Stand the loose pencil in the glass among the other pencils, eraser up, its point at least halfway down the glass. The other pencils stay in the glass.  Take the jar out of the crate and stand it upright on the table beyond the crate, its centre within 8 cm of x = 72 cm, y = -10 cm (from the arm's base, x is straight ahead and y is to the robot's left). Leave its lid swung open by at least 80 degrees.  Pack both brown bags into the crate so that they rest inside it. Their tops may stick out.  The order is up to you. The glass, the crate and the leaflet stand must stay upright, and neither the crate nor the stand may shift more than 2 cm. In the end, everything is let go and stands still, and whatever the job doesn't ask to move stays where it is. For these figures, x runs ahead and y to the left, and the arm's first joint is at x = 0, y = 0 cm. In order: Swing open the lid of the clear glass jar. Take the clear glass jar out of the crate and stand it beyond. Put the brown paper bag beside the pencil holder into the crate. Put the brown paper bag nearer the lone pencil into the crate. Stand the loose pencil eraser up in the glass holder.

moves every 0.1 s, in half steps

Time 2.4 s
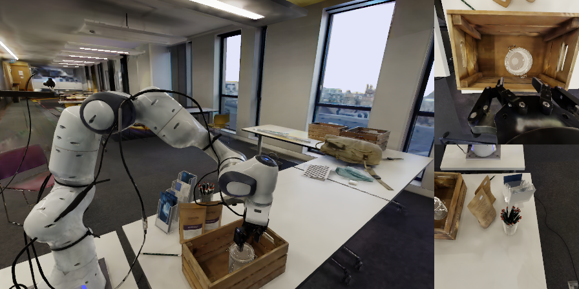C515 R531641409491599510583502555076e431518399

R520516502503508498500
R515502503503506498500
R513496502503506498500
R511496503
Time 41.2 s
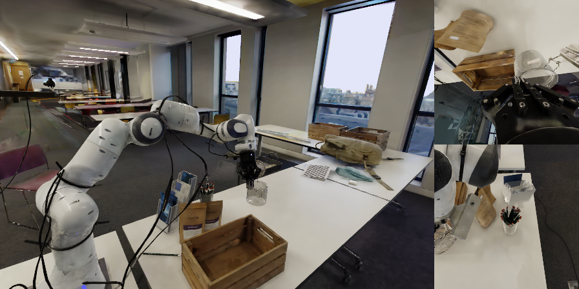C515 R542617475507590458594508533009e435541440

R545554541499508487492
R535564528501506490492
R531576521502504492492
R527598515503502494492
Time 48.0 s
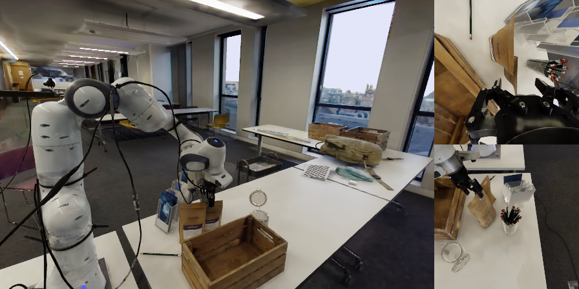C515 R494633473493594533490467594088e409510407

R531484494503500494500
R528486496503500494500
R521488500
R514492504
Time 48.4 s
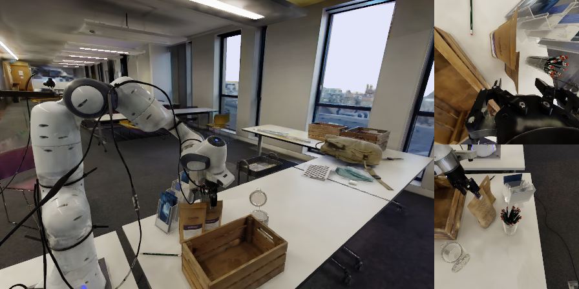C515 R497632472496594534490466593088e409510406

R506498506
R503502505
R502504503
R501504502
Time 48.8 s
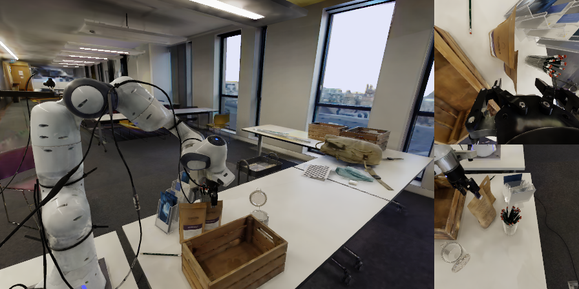C515 R497631473496594534489465593088e409510406

R503504501
R503504501
R503504501
R503504501
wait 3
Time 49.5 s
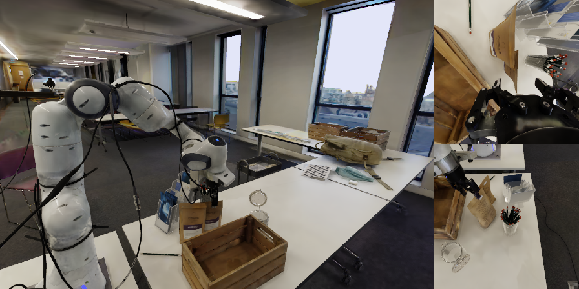C515 R498632473496594534489466593088e409510406

hold
hold
hold
R496514505501498502460
R494530513501498502460
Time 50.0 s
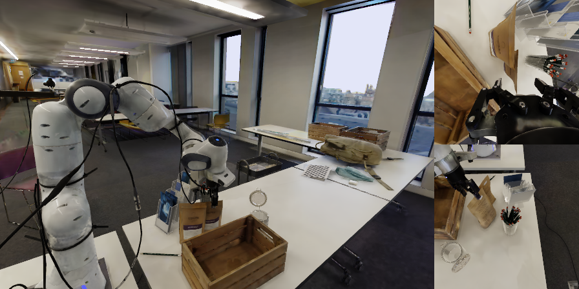C515 R498632473496594535490465593080e410510407

R495538515500496500460
R496538516500496500460
R498528513499498498460
R501514509499498498460
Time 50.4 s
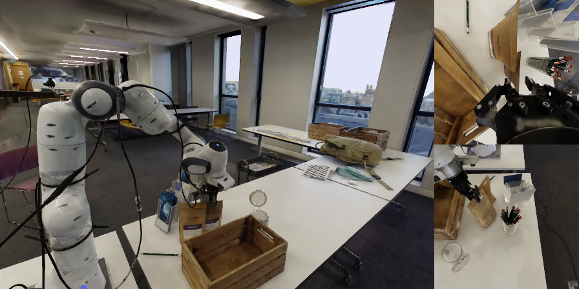C515 R497637474494594534489465593039e412511409

R501504506499498498460
R501498506501498497467
R500498504501498497477
R498500504499498498487
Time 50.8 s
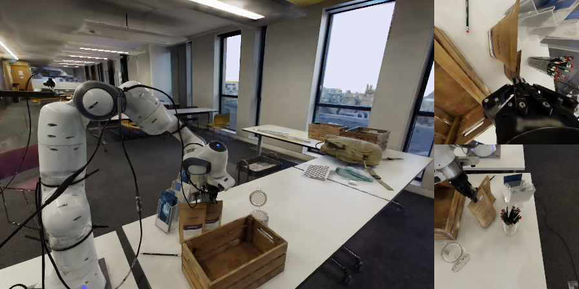C515 R497637475495594534488465593004e412511409

R498500504
R498500504
R498468504
R498436501
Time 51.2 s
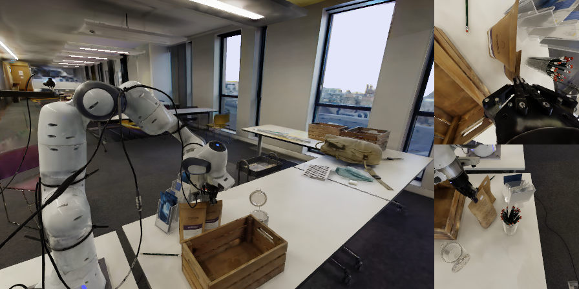C515 R497637476495594534488465593003e412511409

R499392498
R497354495
R491324489
R488310484
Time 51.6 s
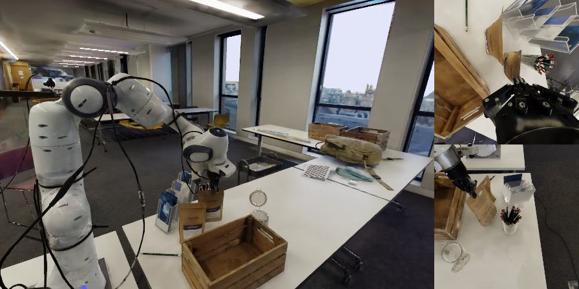C515 R498620478496594535486465593003e406509405

R489308474498504504498
R494314466498506504498
R508338447496514505498
R524360429496522505498
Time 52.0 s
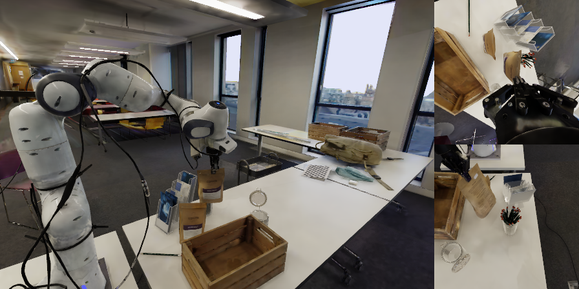C515 R499595477497593537488463592003e398507398

R547398401493536504498
R563426381493548504498
R575456362494562506498
R581474352494570506498
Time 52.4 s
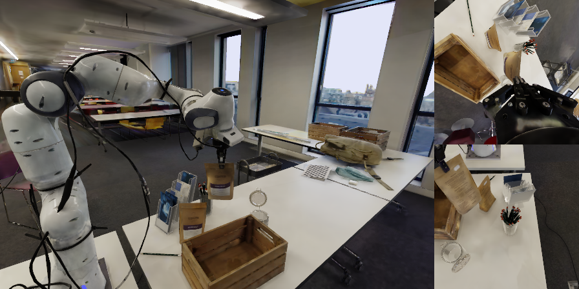C515 R509585462505593537510463592003e396506394

R585482347494574506498
R590484349495578503498
R588488360497574502498
R585492370496570500498
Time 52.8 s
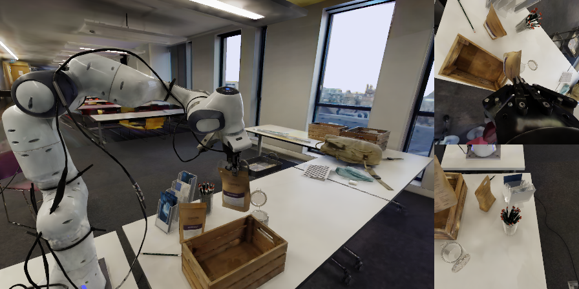C515 R522584441515593533543464583003e396506393

R573500394496558500498
R562504411496546500498
R545508435497532502498
R536512450496524500498
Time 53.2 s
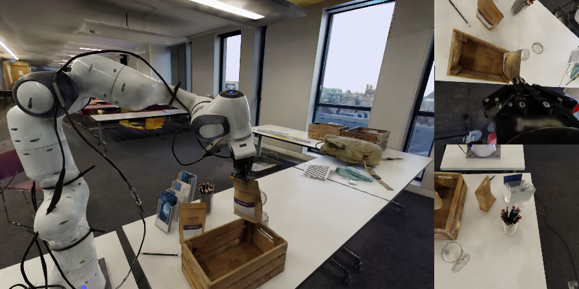C515 R530587430521593529559464573003e399507393

R528514461496516500498
R523516468496512500498
R516522472496510500498
R512526477496508500498
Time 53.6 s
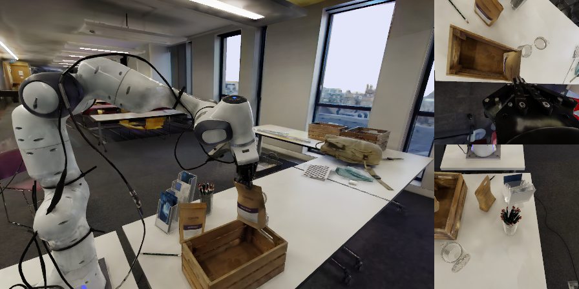C515 R532591427522594527561465571003e402507394

R507544480497508499498
R503560482497506499498
R500590484500506500498
R497610488
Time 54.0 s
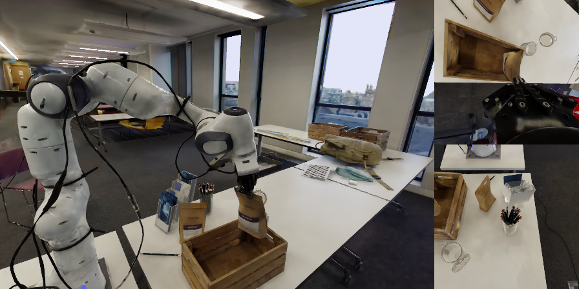C515 R533601426522594526563466570003e405508395

R498630489
R498642492
R499634494
R501622497
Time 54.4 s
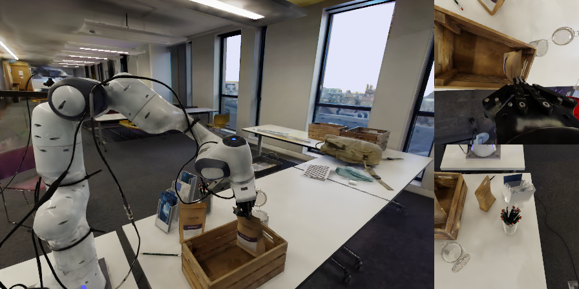C515 R533623425522594526564466569003e413510399

R501592497
R502564499
R502534499
R502512499
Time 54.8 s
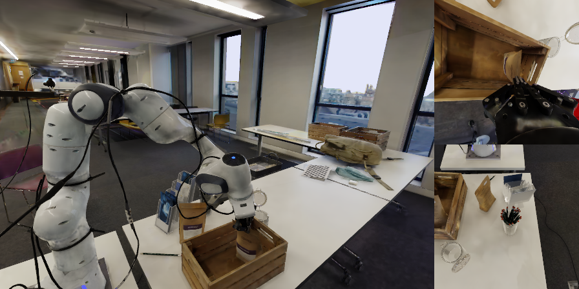C515 R533636425522594525564467570003e420513402

R501496497
R500494496
R500494496
R500494496
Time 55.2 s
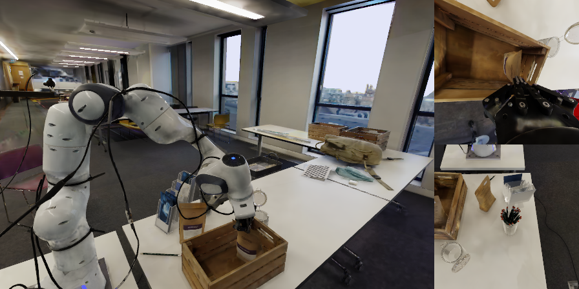C515 R533636425522594526563466570003e420513402

R500494496
R500494496
R498494497
R498494497
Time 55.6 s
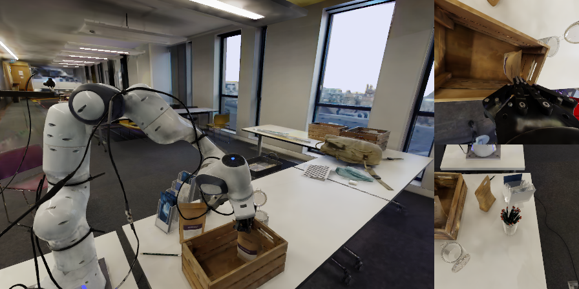C515 R533636425523594526564466569003e420513402

R496496498
R496496500
R496494500
R497494502
R497494502
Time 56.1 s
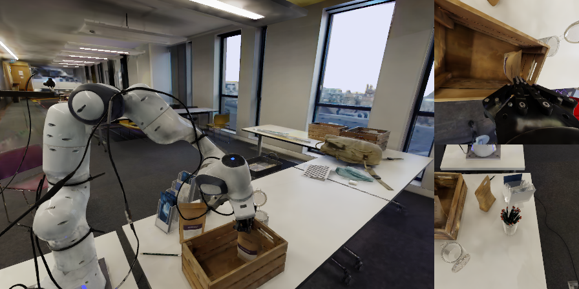C515 R533635425523594526564465569003e420513402

R496496500
hold
hold
hold
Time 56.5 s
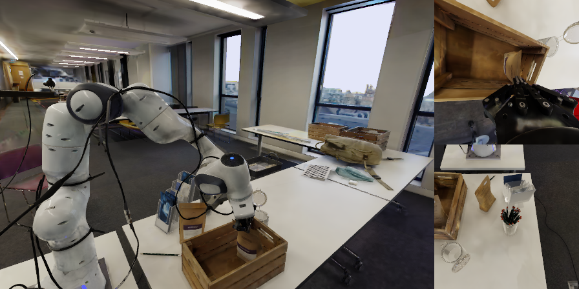C515 R533635425523594526563465569003e420513402

hold
hold
hold
R494492506498498501540
R486484512498496501540
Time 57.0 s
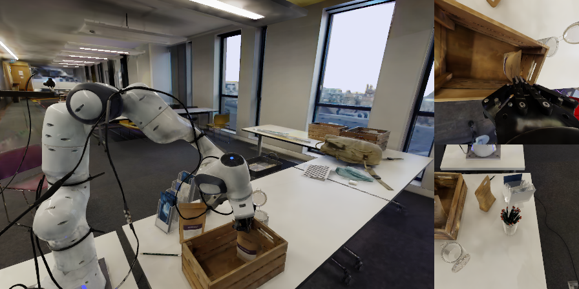C515 R533634425523594526563465569010e419512401

R461468529497490502540
R436460541495484503540
R399460561491472505540
R374462573489462509540
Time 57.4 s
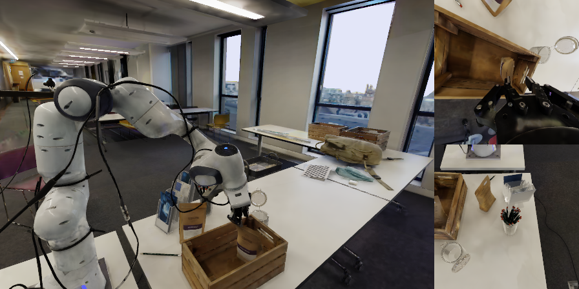C515 R527627432523593527555464575049e412510400

R353474582485448511540
R345486583484438512534
R344498581481430511524
R344508578478424510514
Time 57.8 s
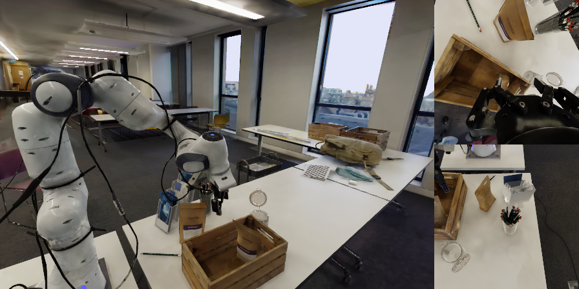C515 R506623447512596527531471591086e400507397

R348514576479424508505
R350516577479428508500
R364524569482440508500
R376528562483452507500
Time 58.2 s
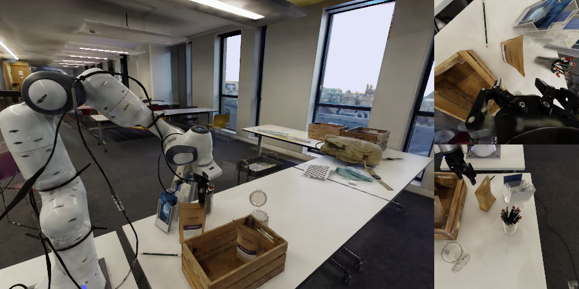C515 R486624461502597523499477597088e393506396

R405536543487466505500
R427540530489476504500
R456538512490484503500
R479534503492490502500
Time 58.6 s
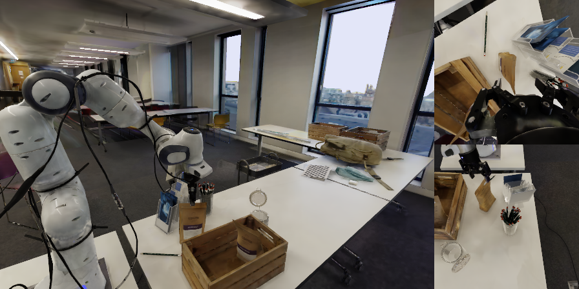C515 R474628467498598520488480597088e391506396

R494526497494494501500
R501522497495496499500
R503520498
R503518498
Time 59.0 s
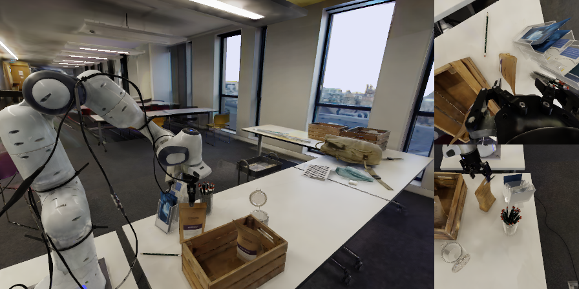C515 R474628467497598519487480597088e391506396

R503518498
R502518499
R503516498
R504514500
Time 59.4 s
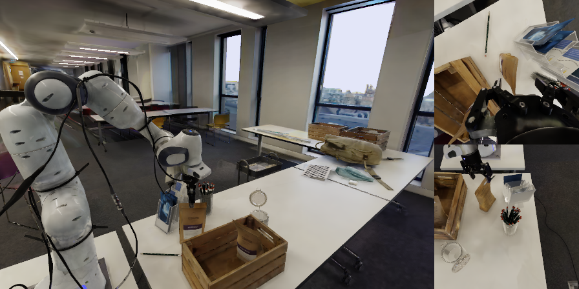C515 R474630467498598518485482597088e392506397

R504508500
R504502500
R503498501
R504494502
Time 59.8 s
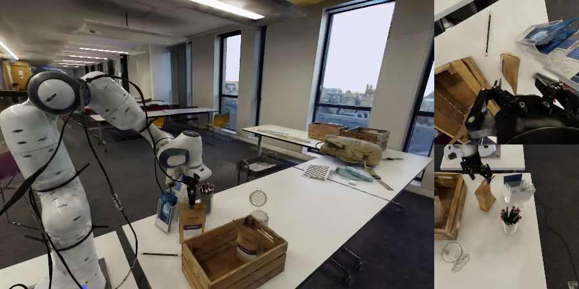C515 R474631466498599517485483597088e393506397

R502494503
R502494503
hold
hold
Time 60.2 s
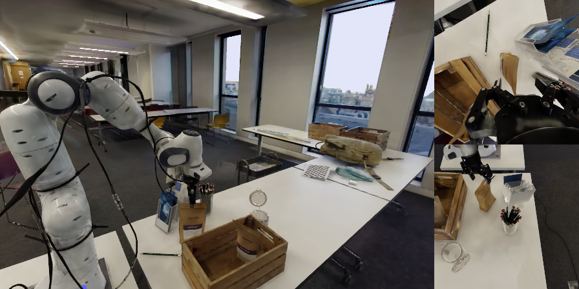C515 R474631467498598517486483597088e393506397

hold
hold
hold
R499518498487502501460
R502534499472504500460
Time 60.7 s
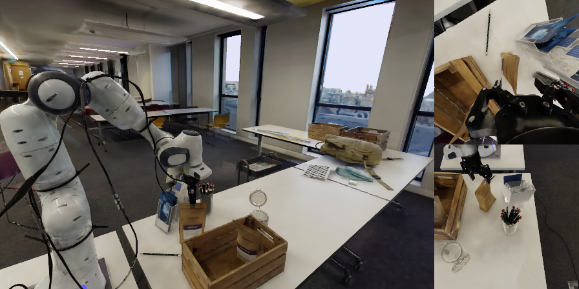C515 R475631466499599514486486598080e393506398

R502540503469504499460
R502540508472504500460
R502530508482502501460
R504516502488502503460
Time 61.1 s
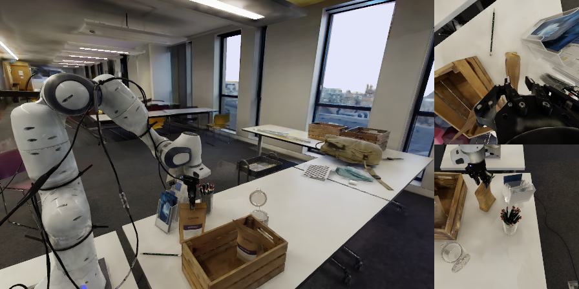C515 R475636467501600502488498599039e397507402

R502506499493500504460
R501500497497500502467
R498500497498500504477
R498500497498500504487
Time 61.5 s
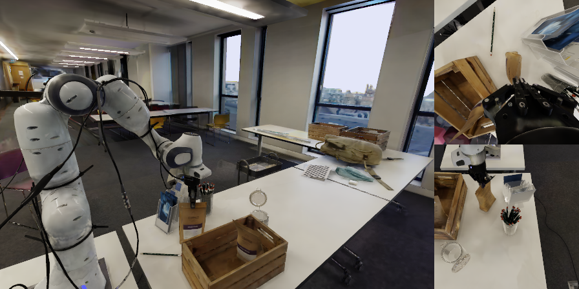C515 R475637467501600500488500599003e399507403

hold
hold
R499466498
R499432498
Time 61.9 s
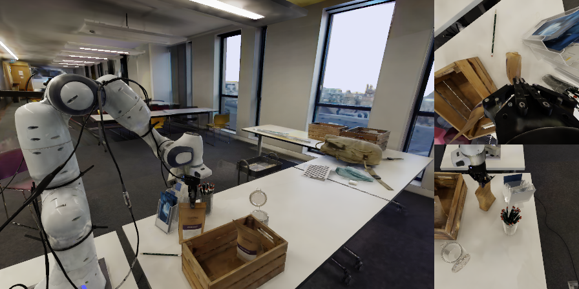C515 R475636467498600499488501599003e398507403

R500388500
R501352502
R499324503504500495498
R497312502506498494498
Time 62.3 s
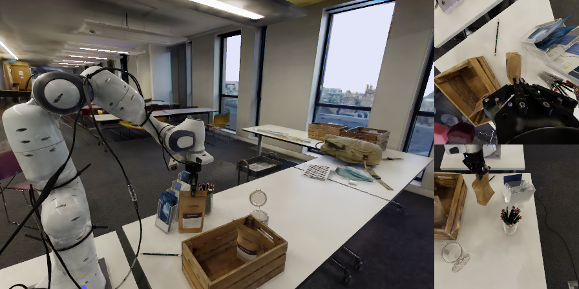C515 R476618467498600497488502599003e392506398

R499318491506500494498
R503330482505502497498
R521364456505508497498
R538392434505512497498
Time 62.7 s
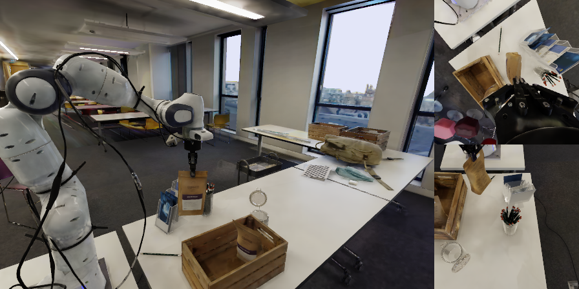C515 R477595463499600498491502600003e384506393

R560434403503518498498
R573462379503520498498
R582480365504522500498
R583488360504524500498
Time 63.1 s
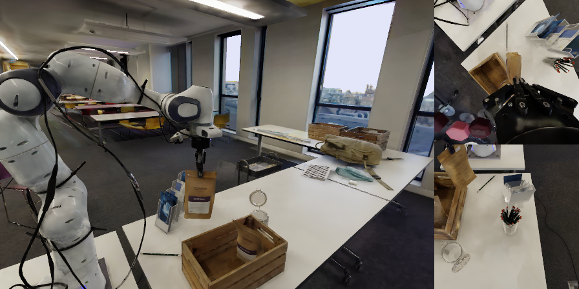C515 R487589444499600498505502600003e383506390

R584490362503524498498
R584490366503524498498
R578494383503520498498
R575500397503516498498
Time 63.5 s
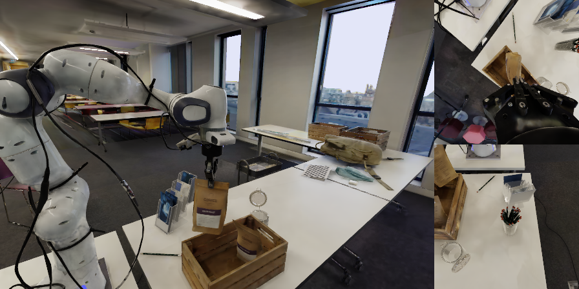C515 R498589422498600499520502598003e385506389

R563508425503510498498
R552514447502506496498
R540520473
R532524491503498494498
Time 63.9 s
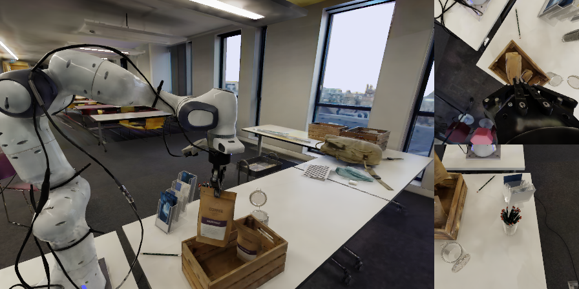C515 R502592412496600499527502596003e389506390

R527538503503496494498
R524550505502494492498
R519580505504494491498
R516606504504494491498
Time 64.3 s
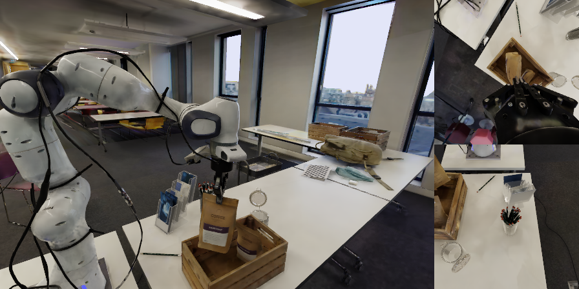C515 R504599412496600498527503596003e392506391

R512634505505494493498
R511652503505494493498
R509650504505496493498
R510640506505496493498
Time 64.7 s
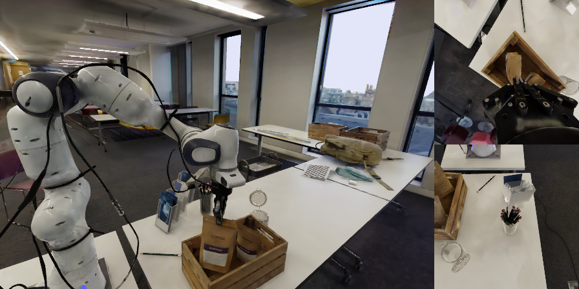C515 R504621412496600497526504596003e399507393

R509608508507496492498
R509580508507496492498
R510548510509496492498
R510524510509498492498
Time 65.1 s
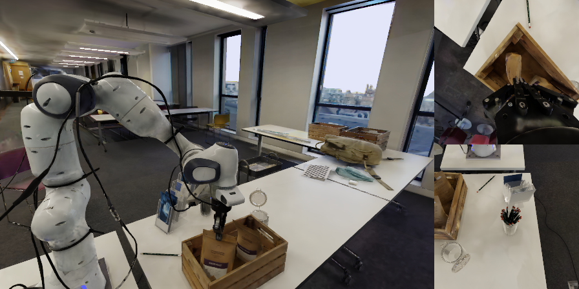C515 R504634411496600496525505597003e406508396

R509508511509498492498
R509500511508498491498
R509500511508498491498
R508500509509498492498
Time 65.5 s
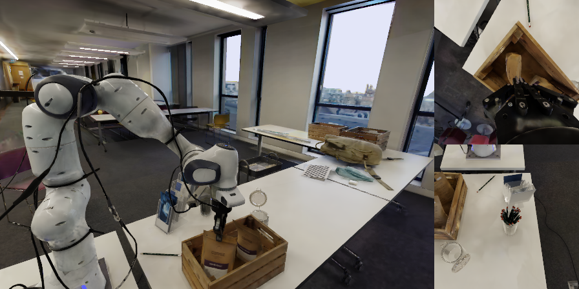C515 R505635412496600496526505597003e407508396

R506500510509498492498
R506500510509498492498
R505498509508498493498
R501498506506498494498
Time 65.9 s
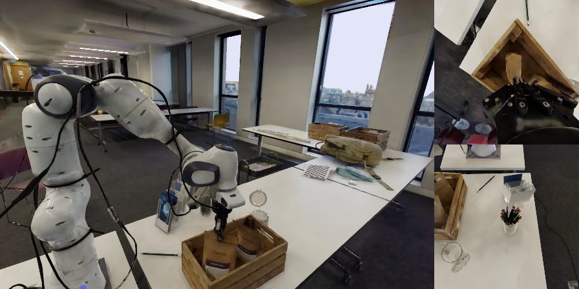C515 R506635412498600499525501597003e407508396

R499496505
R496496505
R496496505
R497494502
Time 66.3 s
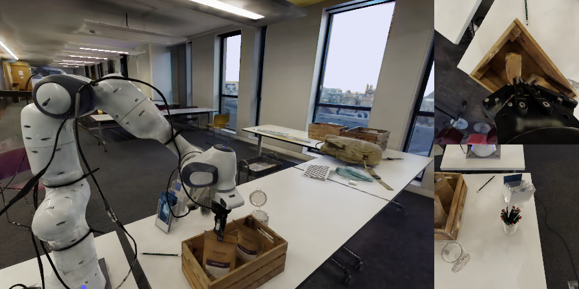C515 R506635413500600500524500597003e406508396

R498496501
hold
hold
hold
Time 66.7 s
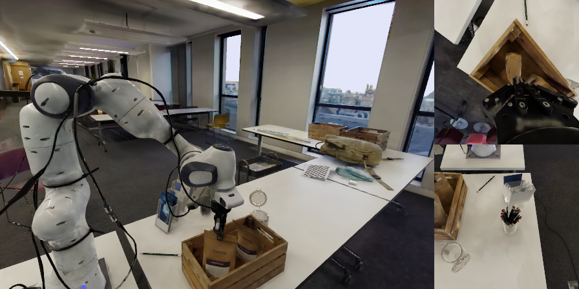C515 R506635413500600500524499597003e405508396

hold
hold
R500484500498500501540
R500466500498500501540
R491434505498500501540
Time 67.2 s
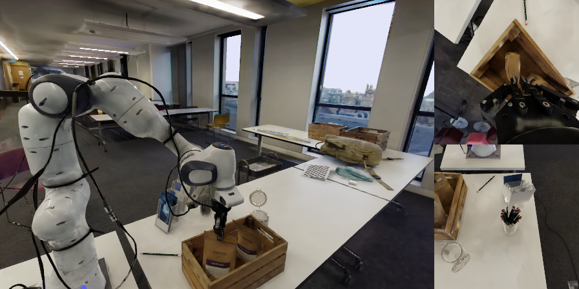C515 R506632413501600501524499597020e403507395

R477410509498500504540
R448402523497496506540
R424404537496494505540
R390430554494488506534
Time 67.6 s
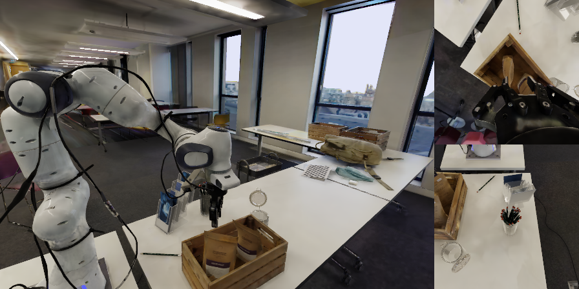C515 R501618418501600504521496598059e393506391

R364458565492486507524
R344488569491484505514
R335504570491482505505
R343526565491484505500
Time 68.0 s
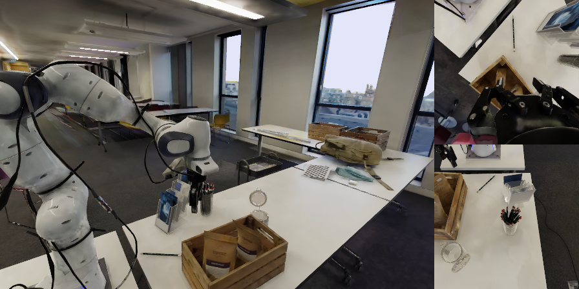C515 R480614431498600503511497599079e378507386

R354542559493486504500
R383578545493492504500
R411608533495496503500
R450644517
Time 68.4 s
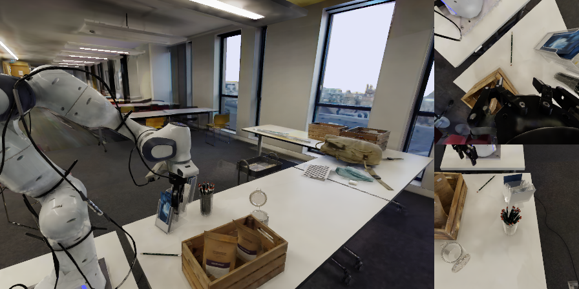C515 R463624439497600501503499600079e372508384

R474668508
R491680501
R498684501496504505500
R502680503496502505500
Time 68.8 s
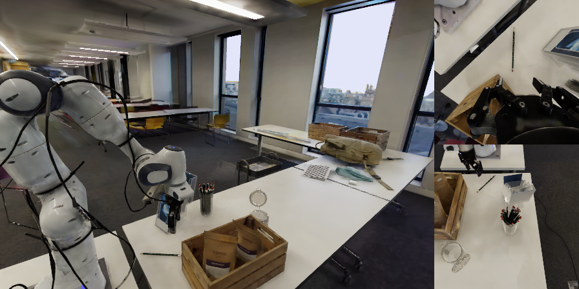C515 R460646439498600502505498600079e385506391

R504676507496502505500
R504664507496500505500
R502656508496500505500
R502630508496498505500
